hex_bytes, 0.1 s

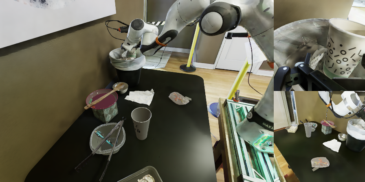R -62 357 1034, -18 64 74, 97 1 24, 88. Camera 645, -1 60 80, 100 2 0

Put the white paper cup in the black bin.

7FE806802800800800012
